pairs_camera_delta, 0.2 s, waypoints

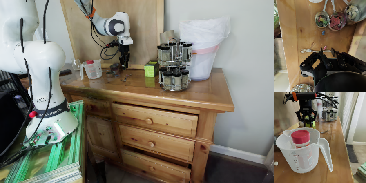R -86 -178 980, 3 87 49, 31 -47 83, 41. Camera 350, -10 -88 -46

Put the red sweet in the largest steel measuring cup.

position x=+3 y=+3 z=+1 rotation rx=-0.5 ry=+2.0 rz=+0.8 grip=-1
